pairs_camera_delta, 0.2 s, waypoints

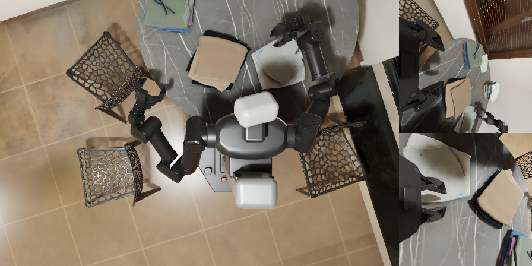R 400 -502 1907, -38 10 92, -31 -95 -3, 39. L -222 -265 1796, 34 -76 55, 92 39 -2, 92. Camera 2004, -2 2 -100

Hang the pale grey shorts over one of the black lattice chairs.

R: position x=-6 y=+1 z=+20 rotation rx=-0.5 ry=+0.7 rz=-0.5 grip=-2
